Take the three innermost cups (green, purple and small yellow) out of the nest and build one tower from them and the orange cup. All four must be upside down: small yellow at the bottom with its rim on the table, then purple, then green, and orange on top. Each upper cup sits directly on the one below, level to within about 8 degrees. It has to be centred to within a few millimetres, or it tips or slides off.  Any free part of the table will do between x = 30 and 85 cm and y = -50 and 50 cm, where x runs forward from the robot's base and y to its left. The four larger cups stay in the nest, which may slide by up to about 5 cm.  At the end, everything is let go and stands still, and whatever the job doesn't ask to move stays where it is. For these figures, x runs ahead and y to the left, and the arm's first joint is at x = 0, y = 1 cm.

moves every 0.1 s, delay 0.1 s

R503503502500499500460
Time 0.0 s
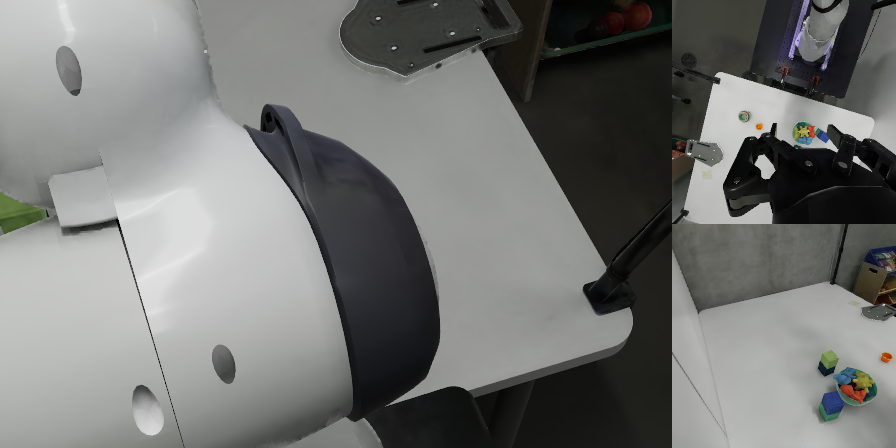C555 R452660395515597482417502444088e484585296

R505506504501499501460
R513515510502497502460
R520523517503496504460
R528530521503494505460
R533534524504494505460
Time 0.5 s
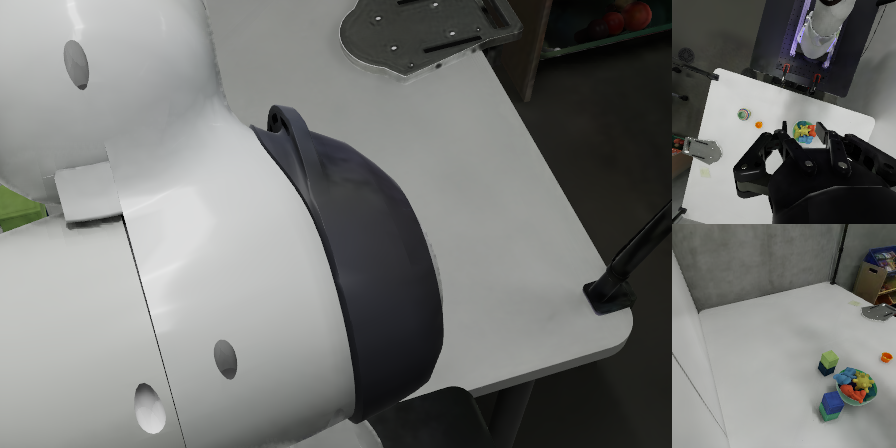C555 R454663397513598483418501442050e484585297

R533535523504493504460
R531536523504492504465
R530536522505492505475
R530537523505491505485
R525529517505493504494
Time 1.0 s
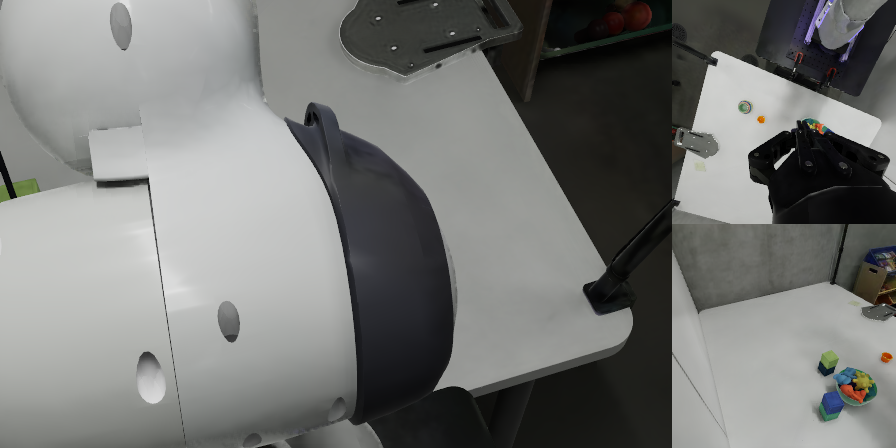C555 R464676405507599488423497436003e485585299

R525529517505492505500
R526530519506491505500
R528533521506490507500
R524528517505492506500
R523530517505492506500
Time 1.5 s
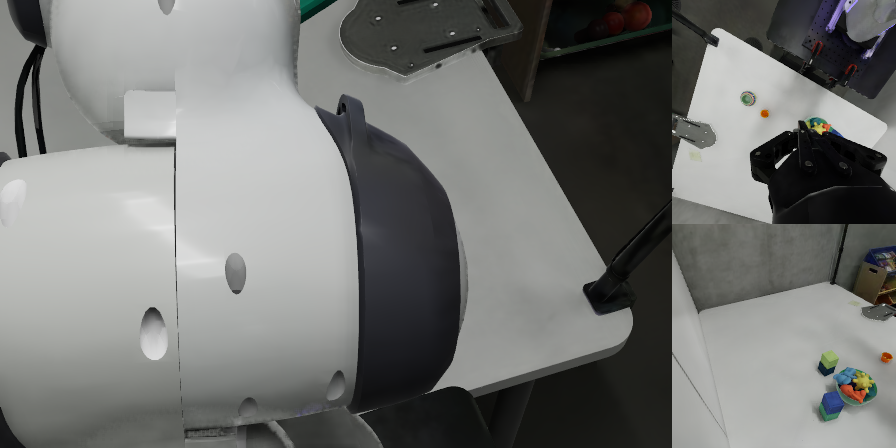C555 R473688412501600494430496429000e486585303

R522531519505491507500
R523534521506490509500
R519528517505492508500
R521530518505492508500
R521531520505491508500
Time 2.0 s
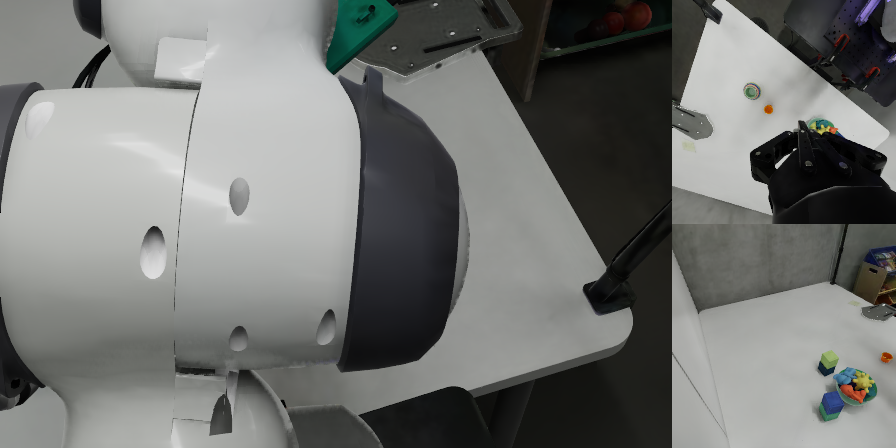C555 R482700418492600500438495421000e486585310

R523534522506490509500
R520529519505492507500
R521530520505492506500
R521531522506491506500
R523533526507490507500
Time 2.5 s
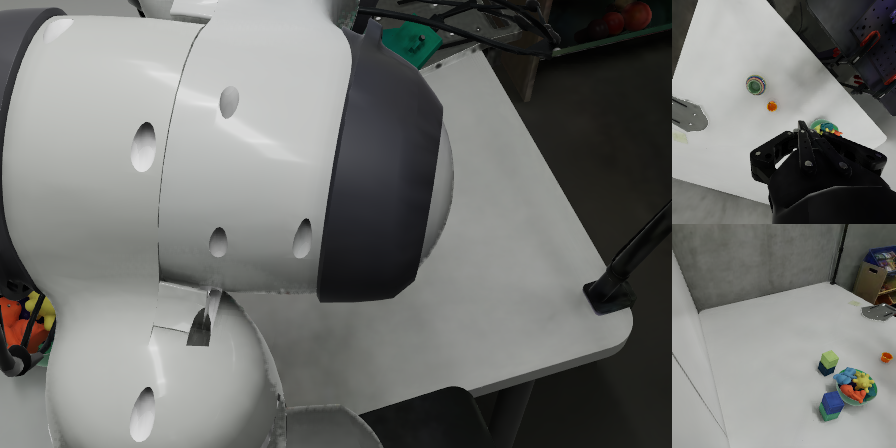C555 R488710423483599503446494416000e485585320

R521527524505492506500
R524528526505492505500
R525530528505492505500
R528533530506491506500
R526529526505493504500
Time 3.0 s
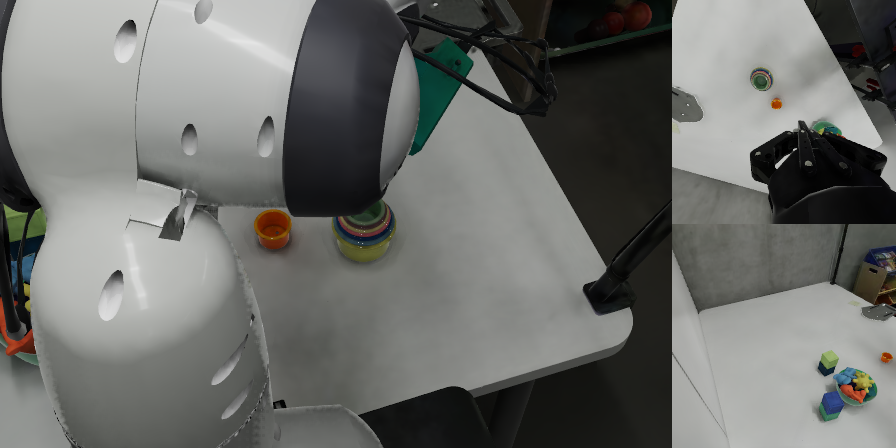C555 R494721429473596507456494411000e482588333

R528531526505493504500
R526531526504492504500
R526533528504492506500
R521527525503493505500
R521530525503494505500
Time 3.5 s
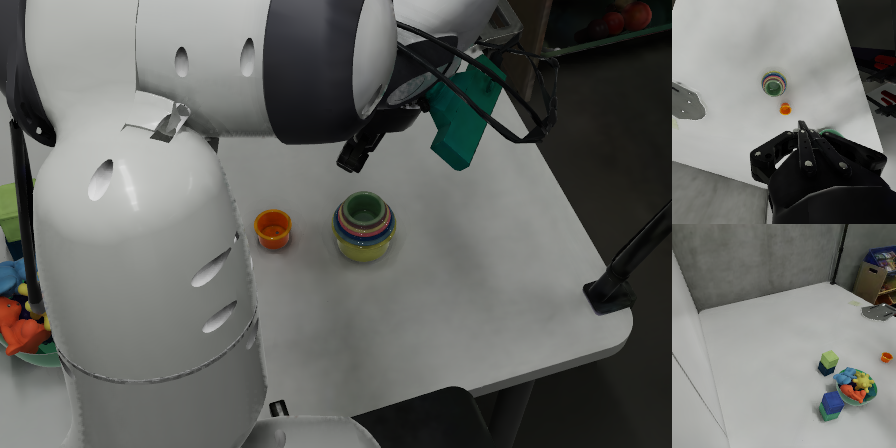C555 R504733435468594510463498407000e481595348

R520533526503494506500
R521536527504494506500
R516528523503495505500
R516531521503495505500
R512531521503496505500
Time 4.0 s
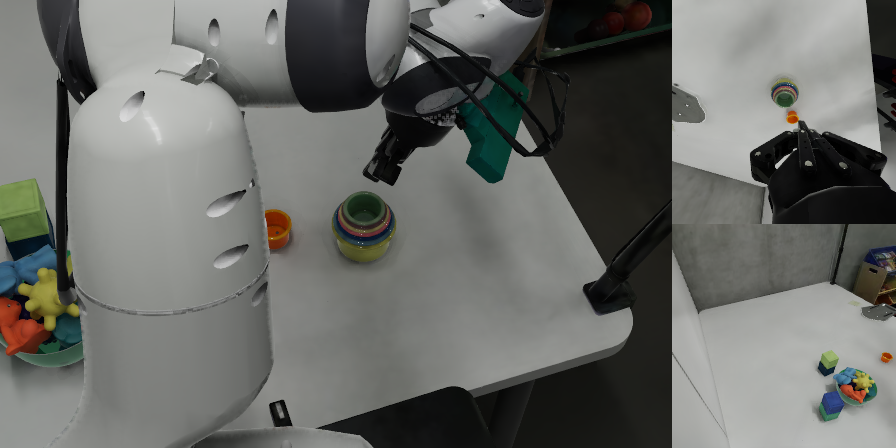C555 R511745441464593510469498405000e484604361

R510529520503496505500
R508528517502497504500
R505526514502498503500
R503522512502498503500
R501515511502499503500
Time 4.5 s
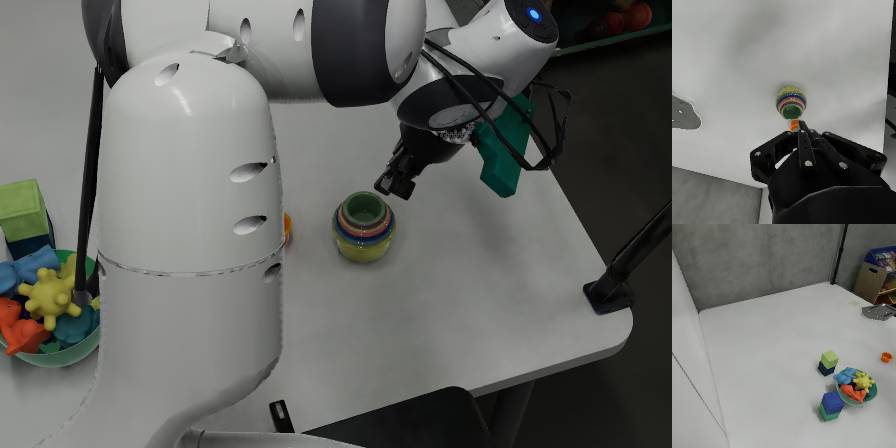C555 R514755444461592510472498404000e487612369

R500512510502499503500
R500509510503500502500
R499508509503500502500
R499508509503500502500
R500507509
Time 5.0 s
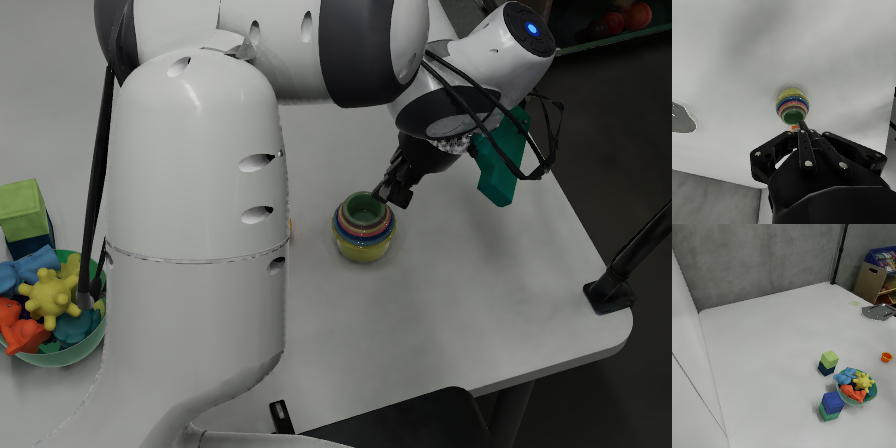C555 R514760445460591509472498404000e488616372

R501507509
R501507509
R501506509
R502504508
R503502508
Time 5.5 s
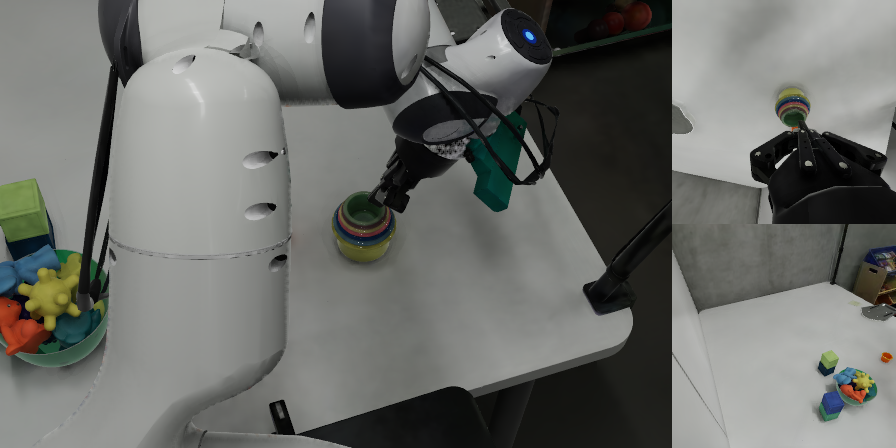C555 R513762445459591509473498404000e488617373

R503501508
R503501508
R503501508
R503501507
R503501504
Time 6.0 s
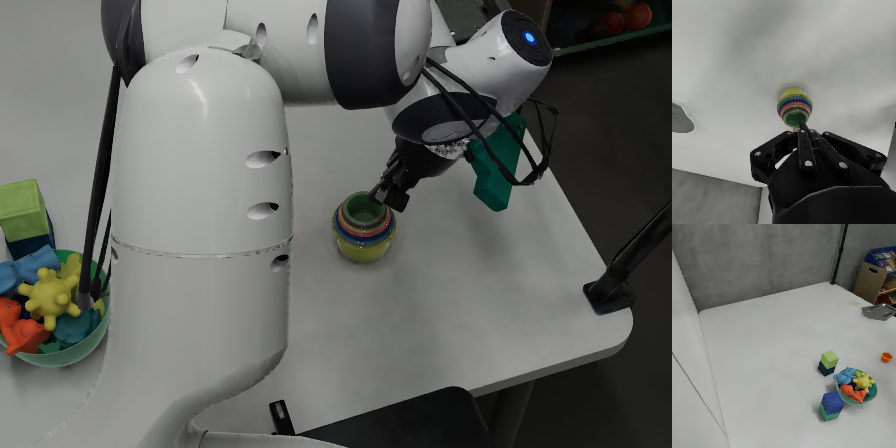C555 R513763446459591511473499404000e489618374

R501501502
R500500501
hold
hold
hold
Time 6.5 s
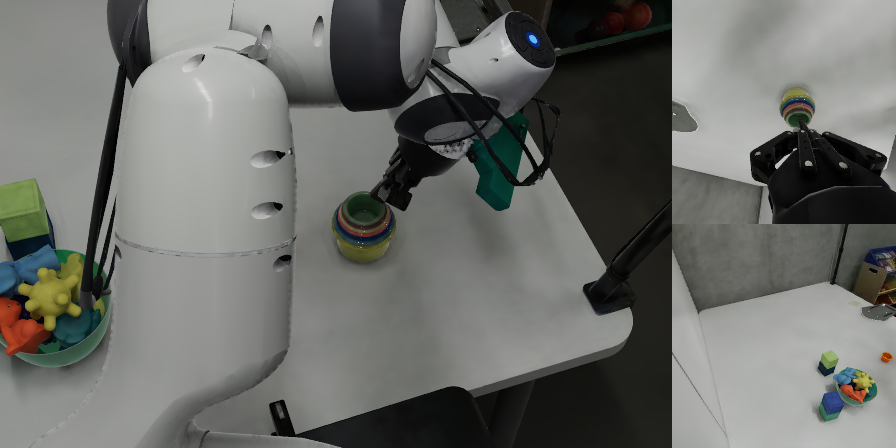C555 R513763447459590512473500404000e489619374

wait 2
R498503500
R496505501
R492513502
R489519503
R489525503
R490528504
R492527504
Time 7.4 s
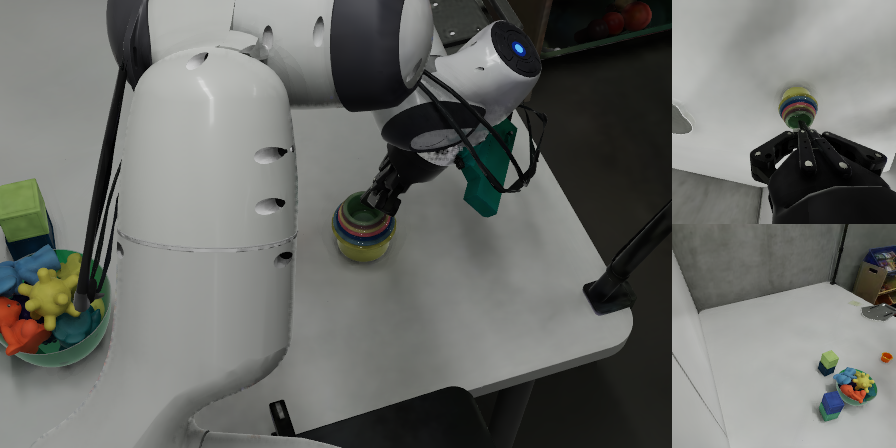C555 R510767448459590512472500404000e489621376

R494525504
R497517504
R499510504
R501504503
R501501503
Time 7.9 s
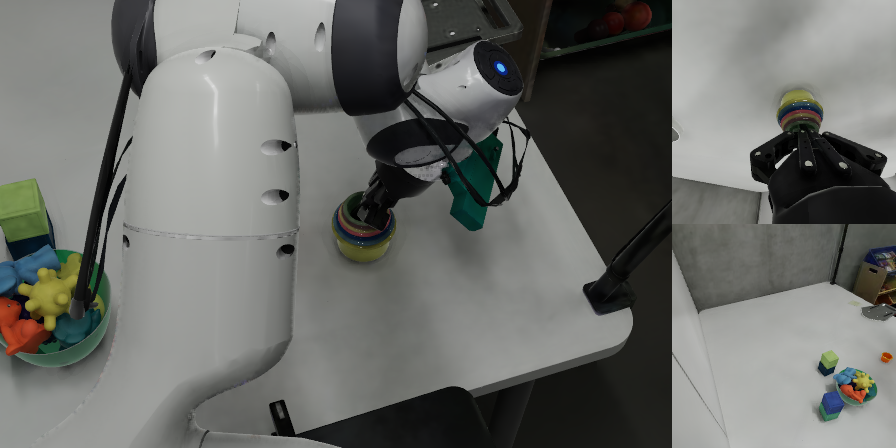C555 R507775448459591511472499404000e489626379

R501500502
hold
R501500501500500500536
R500500500500500500536
R500500500500500500533
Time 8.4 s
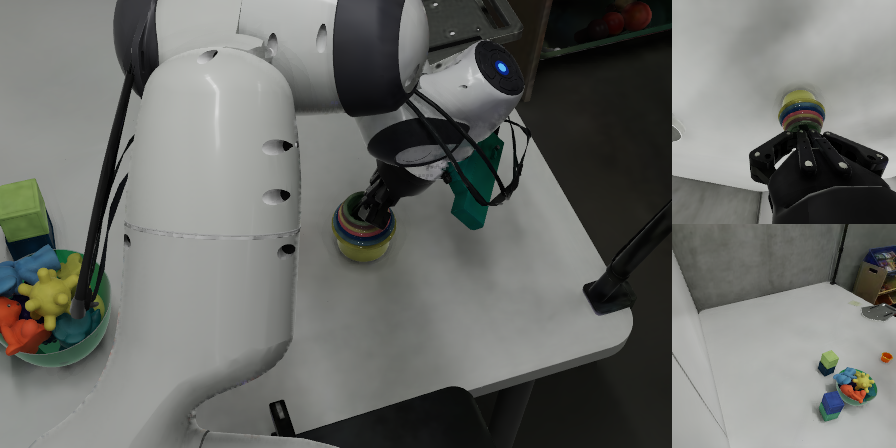C555 R508775449459591512472500404012e489626379

R500501500500500500524
R500501500500500500522
R500501500500500500522
R499498498500500500522
R499495496500500500522
R498487494500500500522
R498479493500500500522
R498470493500500500522
R498462492499500500522
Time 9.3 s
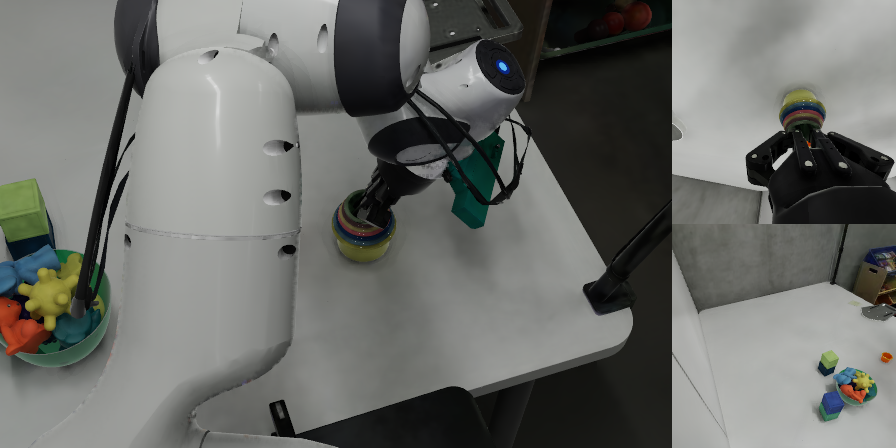C555 R508774449459590512472501404014e489625378

R498461489499500500522
R498462486498499500522
R496471484496500500522
R495478483496500500522
R494485483495500501522
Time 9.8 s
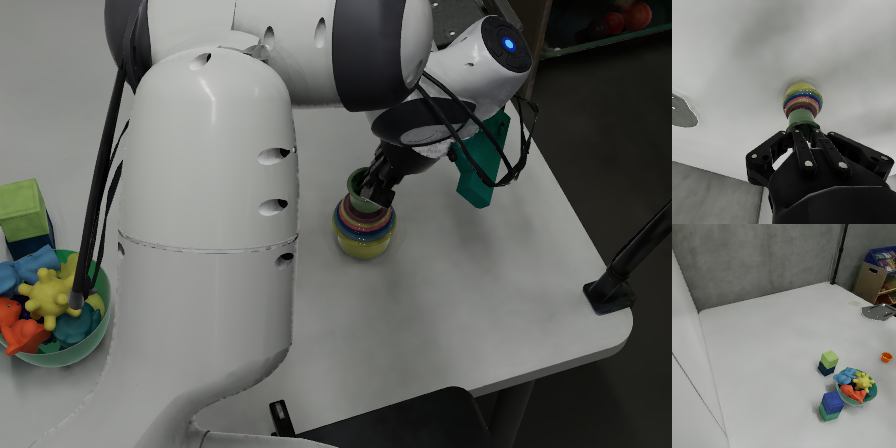C555 R509765451460590515473504404014e489620375

R495489483495500501522
R495491484495500501522
R496491485495500501522
R496490488496500500522
R497491492498500500522
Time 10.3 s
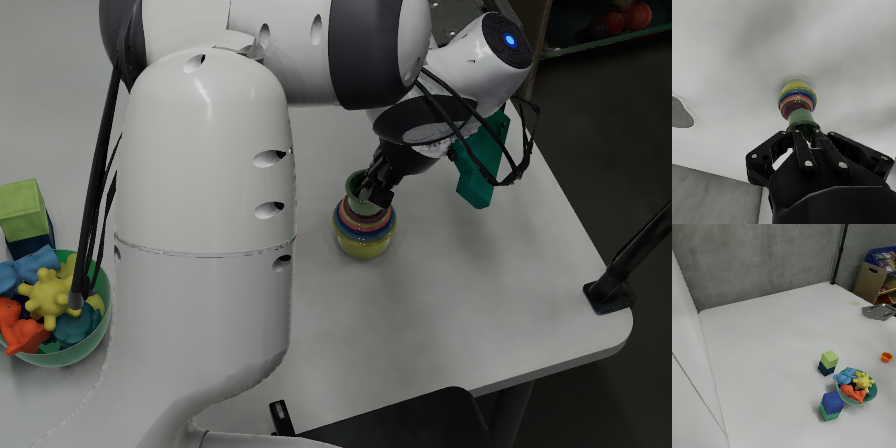C555 R508764449459590513472501404014e488618374

R497494496499500500522
R499498498500500500522
R501501499500500500522
R502503500500500500522
R502503501500500500522
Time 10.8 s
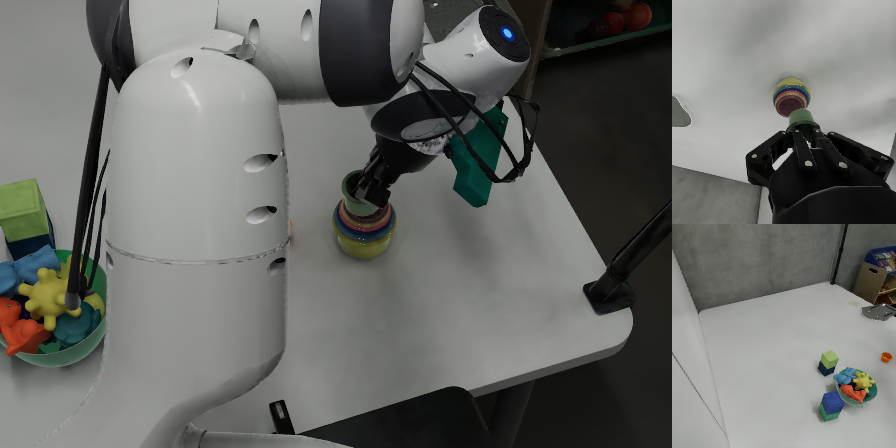C555 R507761447459591511472499404014e487616372

R501502502500499500522
R501502503500499500522
R501502503500499500522
R501502503501500500522
R501502503501500500522
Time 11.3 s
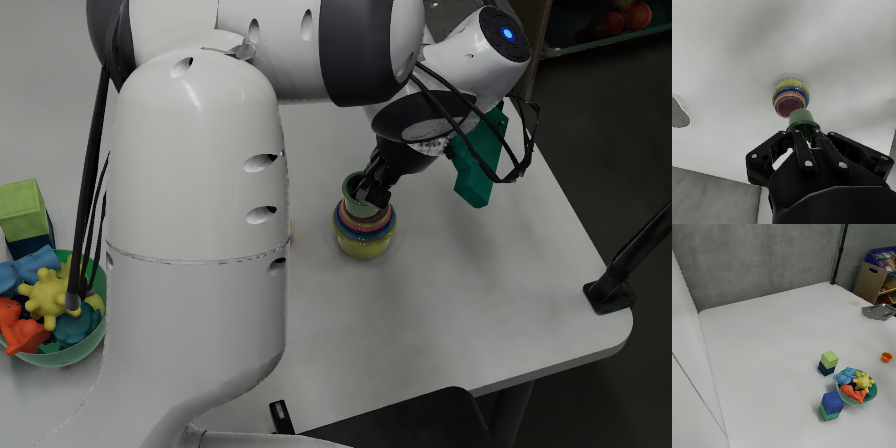C555 R507761446459591511473499404014e487616372

R501502503501500500522
R501502503501500500522
R501502503501500500522
R501502503501500500522
R501502503501500500522
R501502503501500500522
R501502502501500500522
R500501502501500500522
R500500501501500500522
R499500501500500500522
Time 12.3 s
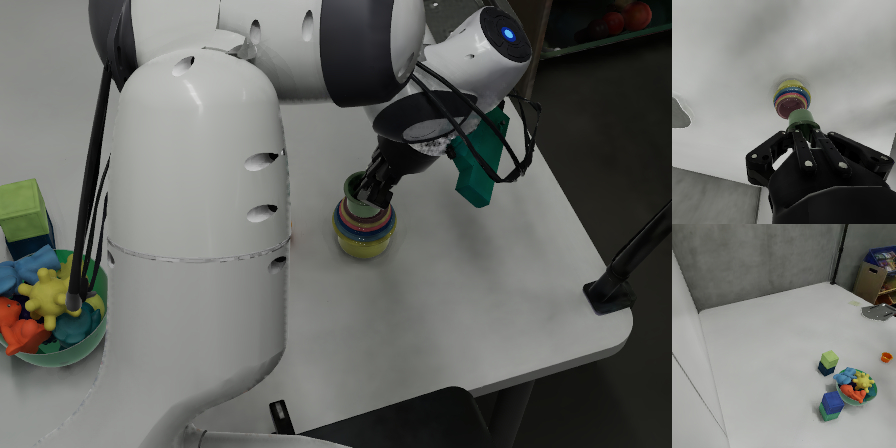C555 R508762447459591511473500404014e487616373

R499499501500501500522
R497499500499501498522
R496499499498502496522
R492498496494504489522
R488496492490506483522
R481494485487506478522
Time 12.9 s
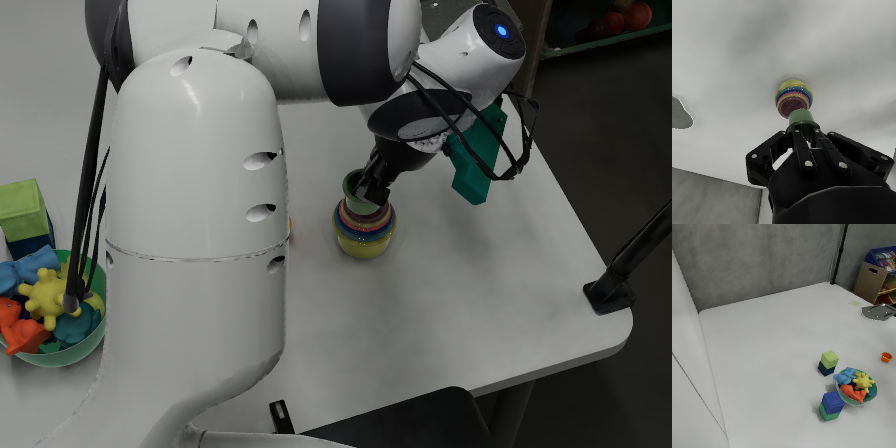C555 R507762448464593510471499404014e483616373

R476491479486507475522
R474488476486507474522
R475485473486508473522
R478484472486509473522
R480485473487509473522
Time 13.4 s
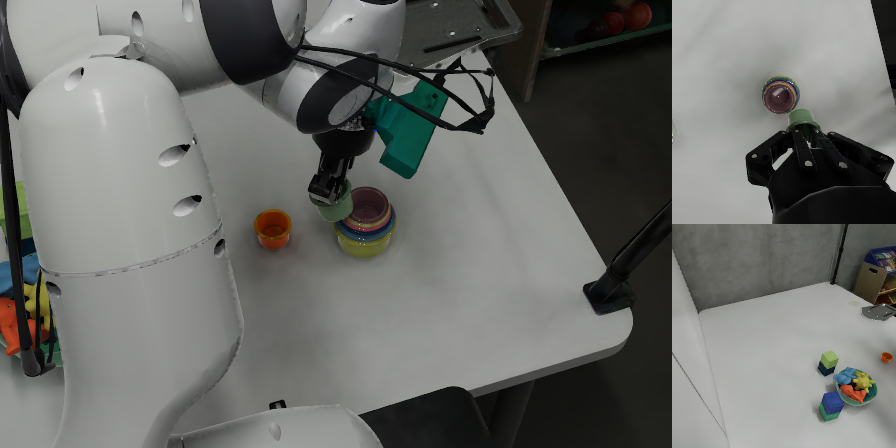C555 R497762444490599496464492407015e466615371

R481487474487509473522
R483491474487509473522
R485498475486509473522
R486503478486509472522
R487512482487509471522
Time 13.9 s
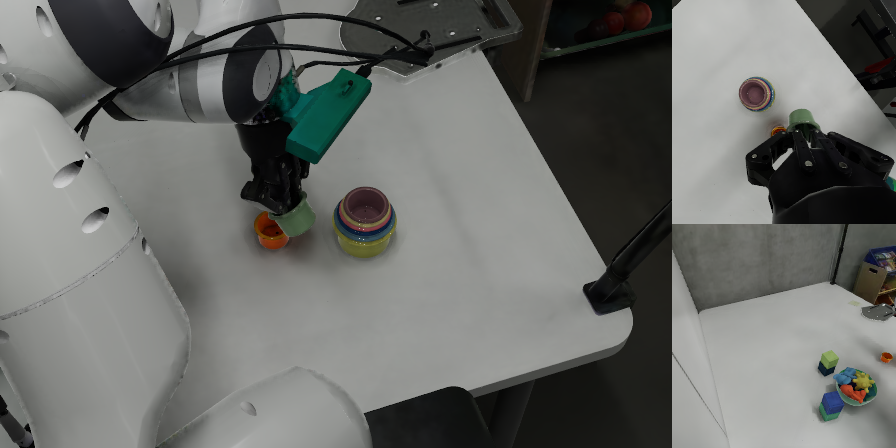C555 R484760434520595477452489413015e445619366

R488519486487508470522
R490527489488507470522
R492531492488506470522
R496526497491505475522
R496525498492505476522
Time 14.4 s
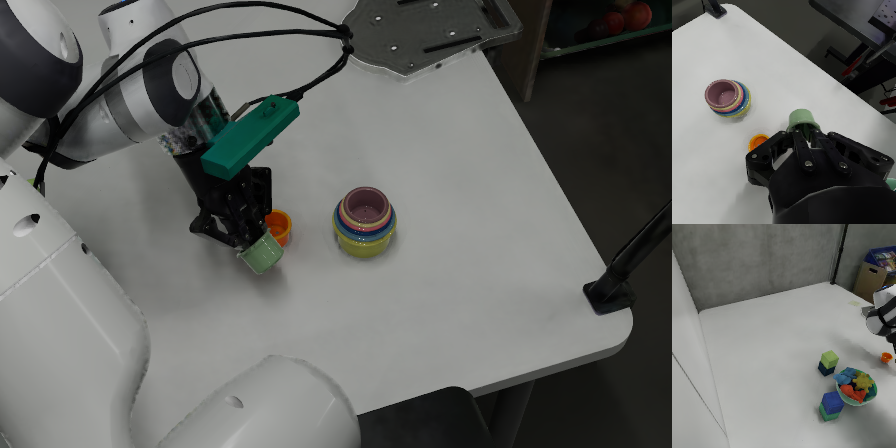C555 R476771427542581460442490419015e431636367

R496521500493505478522
R496516500493504479522
R498508503495503483522
R499506505496502484522
R501504505497503485522
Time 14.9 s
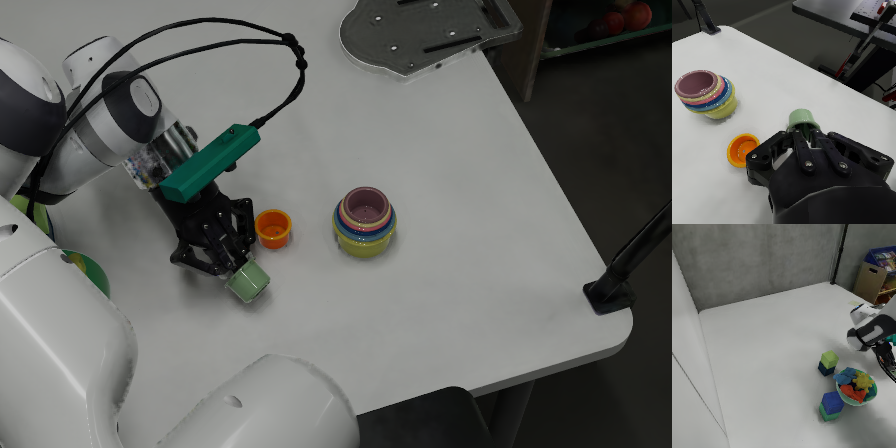C555 R473780424553570451438493422015e426652369

R501502505497503486522
R501502505497503487522
R502500506498502488522
R503500507499502490522
R504500507500501491522
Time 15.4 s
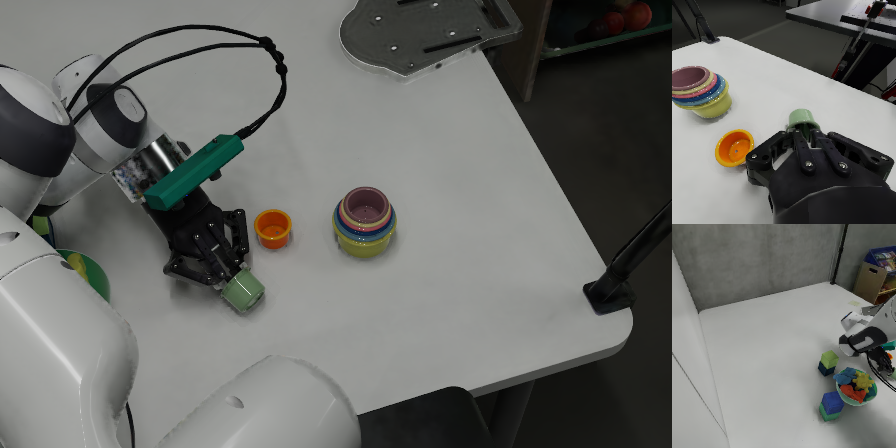C555 R471784423558562447435495424015e426661371

R504500507501501492522
R504501506501501493522
R504501506502500494522
R504501506502500494522
R504501506503500495522
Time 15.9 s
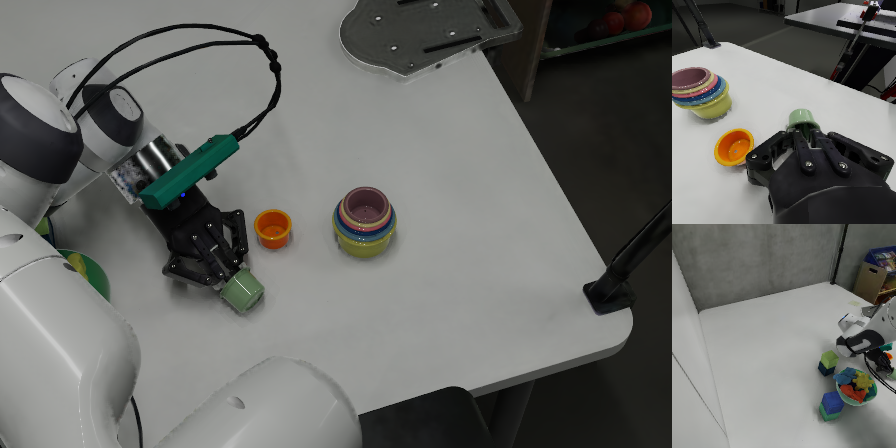C555 R471784423560559445435495424015e427665371

R504501506503500495485
R504501506503500495485
R504501506503500495485
R504501506503500495490
R504501506503500495490
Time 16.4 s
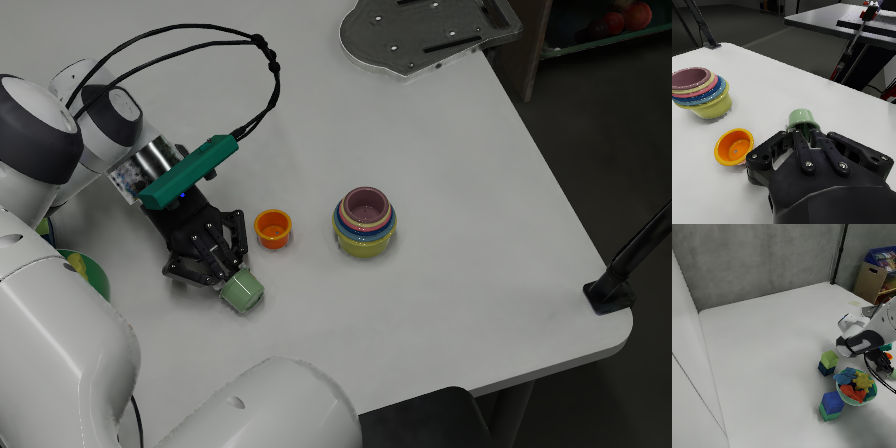C555 R471784423560558445435496424009e427665372

R504499506502500496500
R503496506502500497500
R501495504
R500500500
R500500500
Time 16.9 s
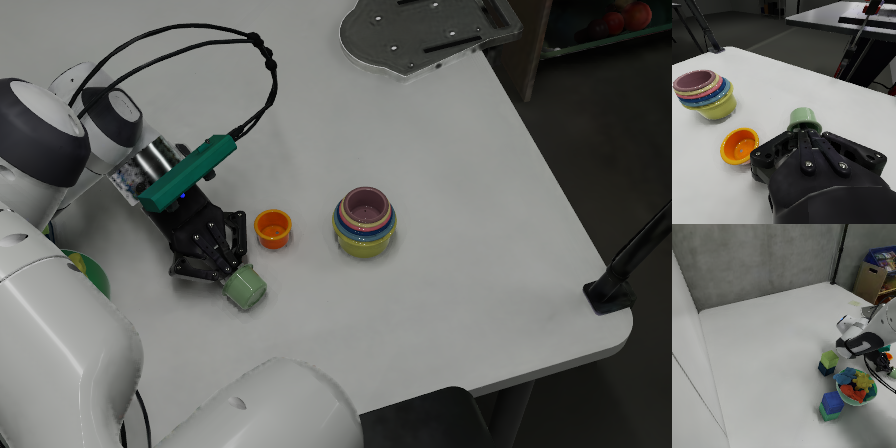C555 R472785425562557447435501424000e428667372

hold
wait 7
R498498500
R496497502
R491494507
R486491511
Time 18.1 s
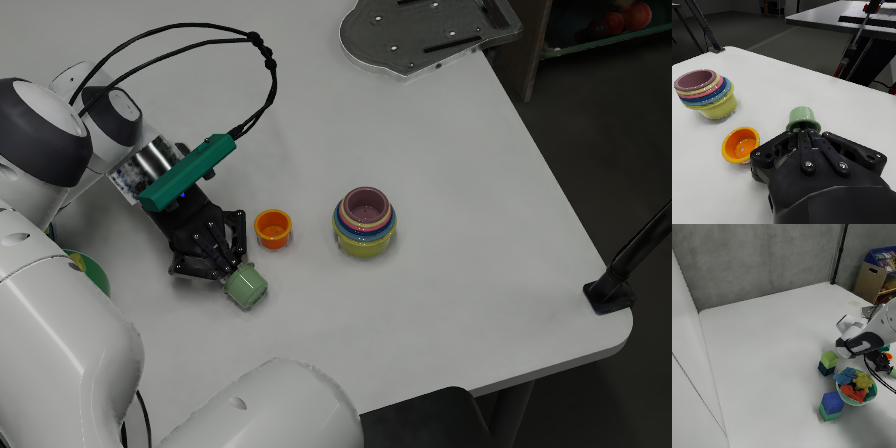C555 R472785426562557447435501424000e428667373

R484488515500500501500
R484486516501500502500
R492478514504499506500
R500470512507499511500
R513457509510498517500
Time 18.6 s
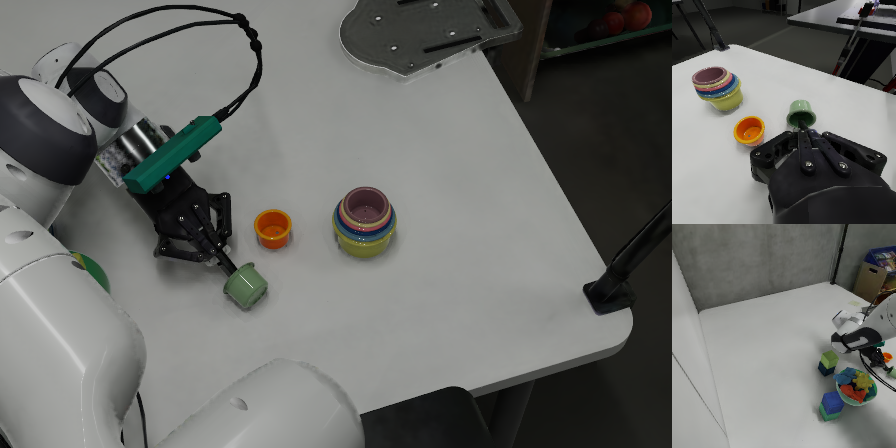C555 R467781432561561450436501423000e430662373

R523446505512497522500
R530445498513497525500
R531449491514497526500
R530465486514496528500
R529479485514496529500
